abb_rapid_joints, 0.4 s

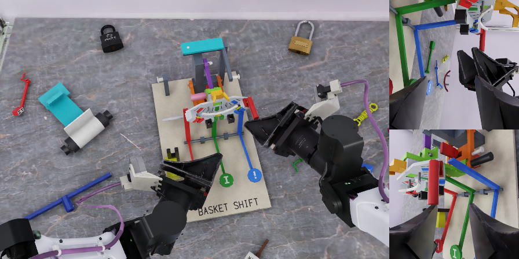R joints 17 80 31 29 -16 47, 349 -117 153, 78 54 -32, 14 -64 -75, 40. L joints -63 93 27 51 -41 -94, 264 -18 142, 92 -34 -20, 15 -17 97, 60. Camera 5 6 868, 42 1 -91, 0 -100 -1
T_ROB_R: MoveAbsJ [17.1,79.8,31.3,28.9,-16.1,46.5], vmax, fine, tool0;
T_ROB_R: g_MoveTo 39.7;
T_ROB_L: MoveAbsJ [-62.7,93.2,27.4,50.7,-41.2,-94.0], vmax, fine, tool0;
T_ROB_L: g_MoveTo 59.8;

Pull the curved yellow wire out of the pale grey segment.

T_ROB_R: MoveAbsJ [18.2,80.9,33.6,32.2,-14.6,47.1], vmax, fine, tool0;
T_ROB_R: g_MoveTo 38.3;
T_ROB_L: g_MoveTo 60.0;
